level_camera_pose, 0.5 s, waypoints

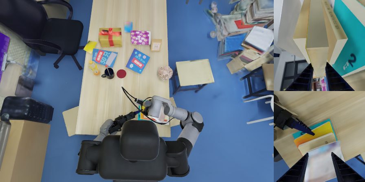R 86 1182 241, -17 97 19, 44 -10 89, 54. L 45 1300 240, 89 10 44, -12 99 1, 26. Camera 1370, 0 95 30, 100 0 0
R522795310483597519544490589054 L511825310589510544488599501026

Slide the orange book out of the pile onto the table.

R512804311500599513528487595059 L511825310589510544489599501000
